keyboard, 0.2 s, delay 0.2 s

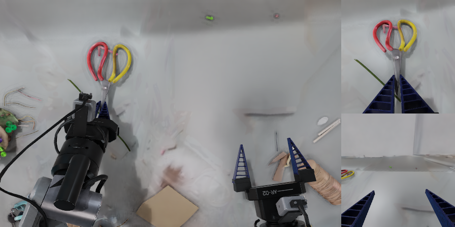R 223 588 -134, -13 27 95, 99 -1 14, 103. L -160 717 -52, 9 78 62, 99 0 -15, 12. Camera 762, 2 99 -11, 100 -2 0

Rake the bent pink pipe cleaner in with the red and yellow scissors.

L> d4 s28 x12
